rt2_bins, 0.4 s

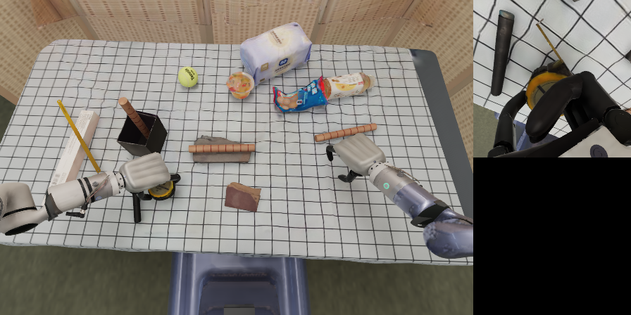R 369 -261 86, -10 25 -96, 93 37 0, 44, tips -9 87 125, -20 125 145, -22 77 84, -37 81 73, -51 82 59. L 313 221 55, -22 -14 -97, 56 -83 -1, 71, tips -1 77 137, 14 141 149, 16 79 82, 31 83 70, 47 86 60. Camera 142 7 739, 36 1 -93, 1 -100 -1

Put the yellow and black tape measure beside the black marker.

0 128 128 128 128 128 128 129 128 128 128 128 128 128 128 128 128 128 128 128 128 128 128 126 135 105 128 129 125 1 128 128 128 128 128 128 128 128 128 128 128 128 128 128 128
